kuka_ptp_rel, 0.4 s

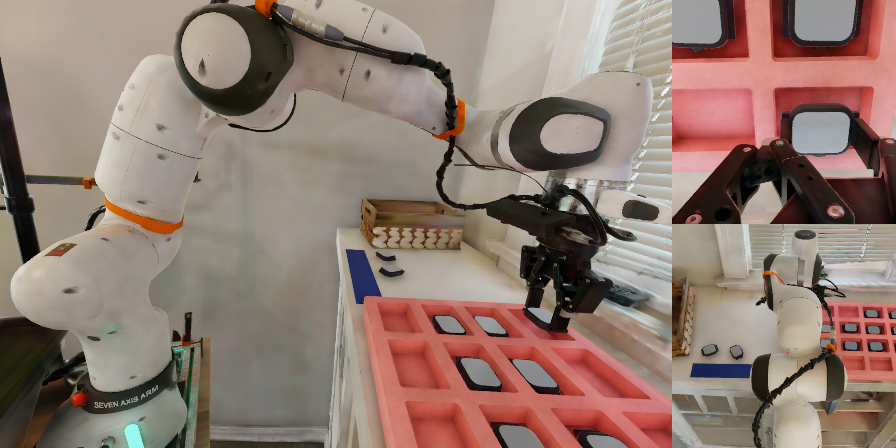R joints -15 23 -9 -86 3 109 -2, 627 -257 58, 0 0 -100, 38 92 0, 52. Camera 150 -474 286, 39 89 -26, 92 -38 7

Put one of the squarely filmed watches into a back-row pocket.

PTP_REL {A1 0.28, A2 -0.12, A3 0.04, A4 -2.25, A5 0.00, A6 2.12, A7 0.19}
GRIP(11.4)
